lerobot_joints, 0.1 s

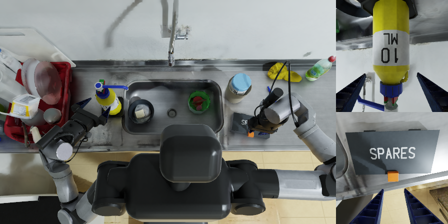R joints 14 -98 -26 -126 -100 89 -44, 228 -379 218, 0 0 -100, -22 -98 0, 41. L joints 18 34 48 -132 91 68 -59, 352 344 283, 80 -39 -45, 43 90 -2, 102. Camera -18 29 1218, 33 0 -94, -1 -100 0
{"right_j1.pos": 13.7, "right_j2.pos": -97.5, "right_j3.pos": -25.5, "right_j4.pos": -125.7, "right_j5.pos": -100.5, "right_j6.pos": 89.0, "right_j7.pos": -44.2, "right_grip.pos": 39, "left_j1.pos": 17.6, "left_j2.pos": 34.3, "left_j3.pos": 48.2, "left_j4.pos": -131.9, "left_j5.pos": 90.8, "left_j6.pos": 67.8, "left_j7.pos": -59.3, "left_grip.pos": 99}

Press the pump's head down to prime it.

{"right_j1.pos": 13.7, "right_j2.pos": -97.5, "right_j3.pos": -25.5, "right_j4.pos": -125.7, "right_j5.pos": -100.5, "right_j6.pos": 89.0, "right_j7.pos": -44.2, "right_grip.pos": 40, "left_j1.pos": 11.0, "left_j2.pos": 47.3, "left_j3.pos": 52.1, "left_j4.pos": -129.0, "left_j5.pos": 95.7, "left_j6.pos": 70.7, "left_j7.pos": -68.8, "left_grip.pos": 100}
